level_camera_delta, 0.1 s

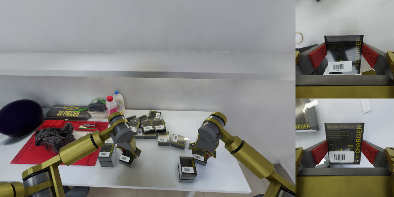R 289 748 419, 6 99 13, 93 -1 -37, 71. L -105 749 428, 6 99 14, 92 0 -39, 71. Base. Camera 805, 0 63 78, 100 1 0

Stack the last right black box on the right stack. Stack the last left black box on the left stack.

R500488500500500500459 L495489501500499500459
